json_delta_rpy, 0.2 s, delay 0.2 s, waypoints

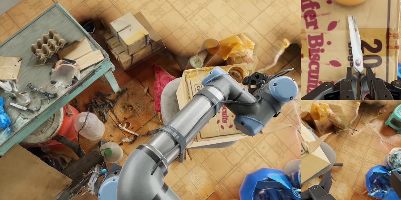R 375 -332 548, 48 2 -88, 3 -100 -1, 87. L 517 -25 321, 0 0 -100, 56 -83 0, 23. Camera 181 225 1297, 20 10 -97, 46 -89 0

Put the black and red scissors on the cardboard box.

{"left": {"position": {"x": 0.4, "y": -0.2, "z": -2.2}, "grip": 0.41}}
